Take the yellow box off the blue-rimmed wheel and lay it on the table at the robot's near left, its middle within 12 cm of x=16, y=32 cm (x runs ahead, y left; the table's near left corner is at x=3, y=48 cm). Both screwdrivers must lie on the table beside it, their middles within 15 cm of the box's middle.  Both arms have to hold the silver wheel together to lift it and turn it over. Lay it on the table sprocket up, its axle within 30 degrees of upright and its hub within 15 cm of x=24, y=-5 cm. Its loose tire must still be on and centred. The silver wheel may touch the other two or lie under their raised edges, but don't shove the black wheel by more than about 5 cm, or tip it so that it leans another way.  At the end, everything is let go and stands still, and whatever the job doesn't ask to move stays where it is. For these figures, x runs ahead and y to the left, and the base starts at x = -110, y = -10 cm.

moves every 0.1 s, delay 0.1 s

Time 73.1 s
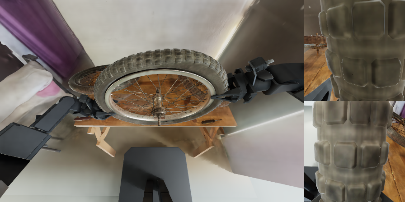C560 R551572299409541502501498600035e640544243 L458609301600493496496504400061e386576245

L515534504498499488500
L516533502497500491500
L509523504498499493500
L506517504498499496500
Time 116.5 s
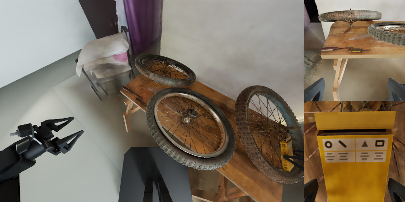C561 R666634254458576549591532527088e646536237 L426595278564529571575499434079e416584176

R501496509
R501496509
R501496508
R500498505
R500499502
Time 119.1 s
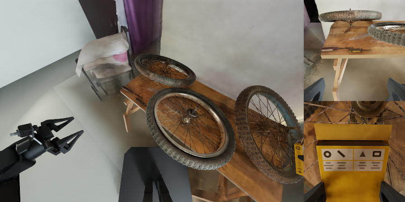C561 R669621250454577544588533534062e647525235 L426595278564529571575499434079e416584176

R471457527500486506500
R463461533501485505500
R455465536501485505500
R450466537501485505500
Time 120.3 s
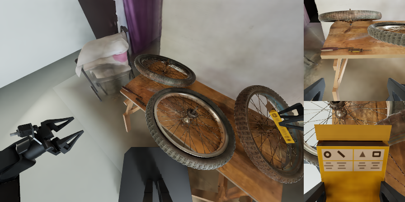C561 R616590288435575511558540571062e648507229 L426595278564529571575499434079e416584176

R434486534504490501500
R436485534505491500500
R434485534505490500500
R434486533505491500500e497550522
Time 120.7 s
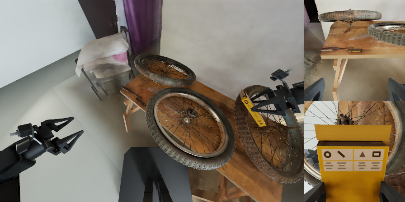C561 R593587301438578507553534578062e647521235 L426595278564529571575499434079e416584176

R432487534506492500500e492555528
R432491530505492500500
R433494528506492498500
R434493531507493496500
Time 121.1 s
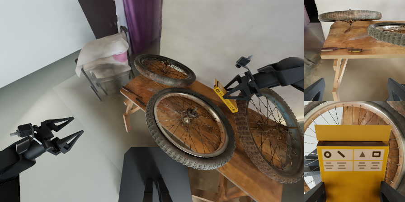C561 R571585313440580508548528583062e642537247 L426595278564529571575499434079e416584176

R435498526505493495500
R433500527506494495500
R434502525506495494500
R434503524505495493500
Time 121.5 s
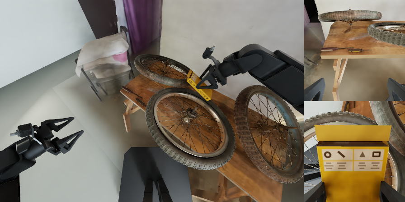C561 R547586325448585511546517587062e629551267 L426595278564529571575499434079e416584176

R434506523505496492500
R435508525506497492500e450503554
R437513522505498491500e448497550
R442516524506500488500
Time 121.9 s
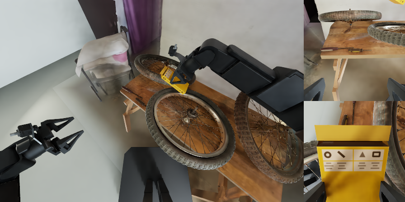C561 R517589335459589519545501589062e605557289 L426595278564529571575499434079e416584176

R439521520505500488500
R438525517505501487500
R441529514506502486500e431494531
R444532513506503486500e429491526
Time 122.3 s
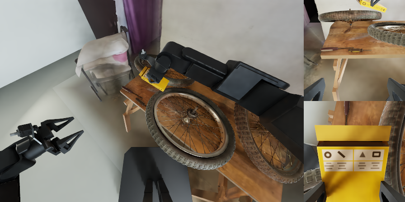C561 R492598341475593528546486588062e579557302 L426595278564529571575499434079e416584176

R451540510507504483500
R455548507506506482500
R468559499504506482500
R481566497503507483500
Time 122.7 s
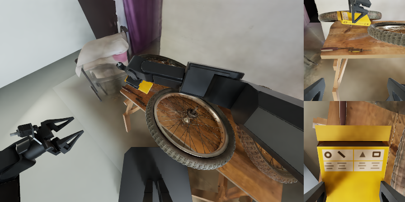C561 R473614343496592539547468582062e554559304 L426595278564529572575499434079e417584176

R505568499500505486500
R523562507500504489500
R535549519501504493500
R535543522500503495500
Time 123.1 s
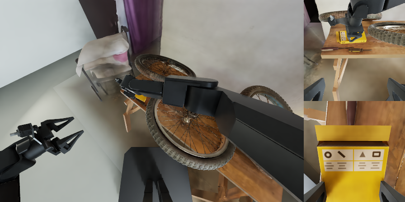C561 R476633345504592540546463581062e544563301 L426595278564529571575499434079e416584176

R534536521499502496500
R536531520498503496500
R531525518497503497500
R528522517497502497500
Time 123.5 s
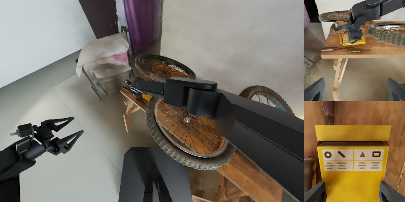C561 R486645353505592538545464582062e544564301 L426595278564529571575499434079e416584176

R519517513498502497500
R512514508499503497500
R501507501
R498502499
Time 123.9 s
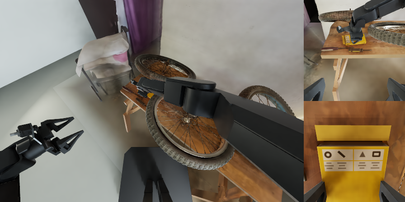C561 R490649356508593537546464581062e542564301 L426595278564529571575499434079e416584176

hold
R501502499
R501502499
R501502500
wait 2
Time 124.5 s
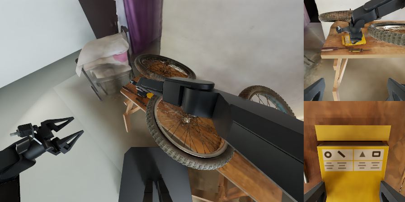C561 R490649356509593537546464581062e541564300 L426595278564529571575499434079e416584176

hold
hold
R501500500500500500514
R501500500500500500514
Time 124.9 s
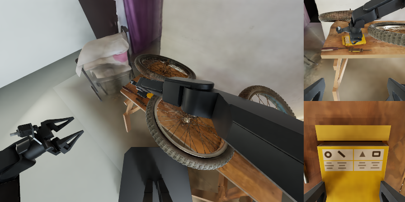C561 R490649356509593536546464581070e541564300 L426595278564529571575499434079e416584176

R500500500500500500509
hold
hold
hold
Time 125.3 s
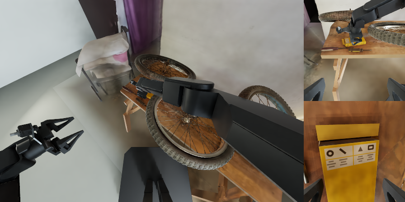C561 R490649356509593536546464581075e542564301 L426595278564529571575499434079e416584176

R499494496501500500500
R497488491
R490487482503500502500
R490489478505501502500
R487488471503499502500
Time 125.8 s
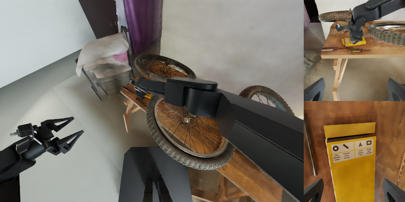C561 R488643351510591540550461577075e546566300 L426595278564529571575499434079e416584176

R485485468501498502500
R487480476502497501500
R490480482502497501500
R495485488
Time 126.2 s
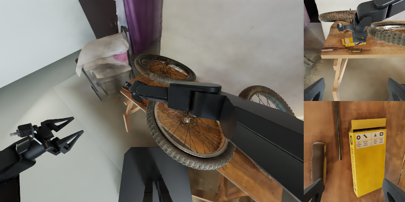C561 R484637342509591541550460577075e549567300 L426595278564529571575499434079e416584176

R498488493
R501494498
R501497500
R502498502
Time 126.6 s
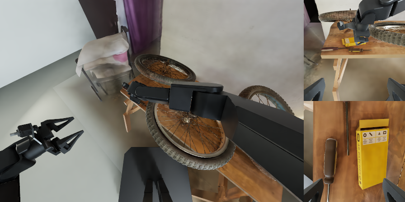C561 R483635339508591541549461578075e550567300 L426595278564529571575499434079e416584176

R502498502
R502498502
R503498502
R502499501
R502499501
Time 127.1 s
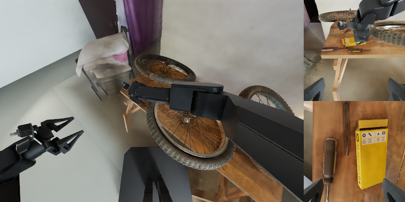C561 R483635340508591541549460578075e551567300 L426595278564529571575499434079e416584176

hold
hold
hold
hold
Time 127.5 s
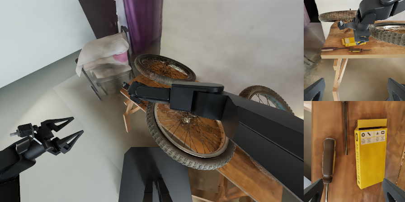C561 R483635340508591542549460578075e551567300 L426595278564529571575499434079e416584176

hold
hold
hold
hold
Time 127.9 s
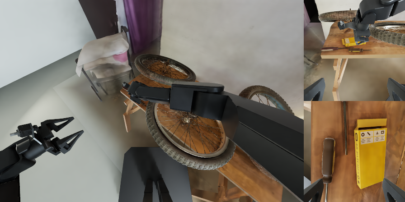C561 R483635340508591542549460578075e551567300 L426595278564529571575499434079e416584176

hold
hold
hold
hold
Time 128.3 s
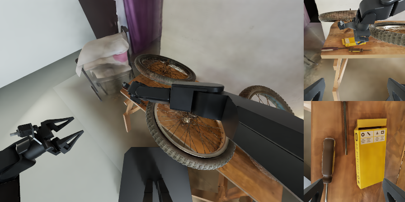C561 R483635340508591542549460577075e551567300 L426595278564529571575499434079e416584176

done
